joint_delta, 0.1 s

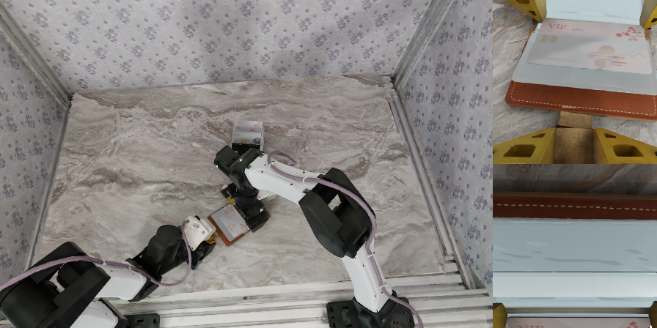R joints 42 124 90 -55 -11 99, 279 -11 18, -13 14 -98, -83 -55 3, 84. L joints -42 91 9 45 8 5, 221 83 17, 51 -62 -59, -77 -64 1, 20. Camera -40 -20 913, 47 -1 -88, -6 -100 -2

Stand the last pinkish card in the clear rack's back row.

R478476486494522472494 L501501500493499502497
